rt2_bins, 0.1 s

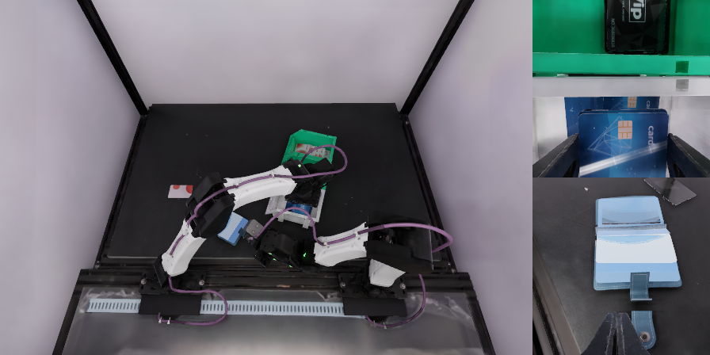R 120 66 72, 42 70 -58, 86 -51 0, 0. L 271 -105 82, 28 -13 -95, -26 -96 6, 53. Camera -182 -3 965, 51 3 -86, 2 -100 -2

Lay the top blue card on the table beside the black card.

0 128 128 128 128 128 128 255 128 127 130 128 128 128 115
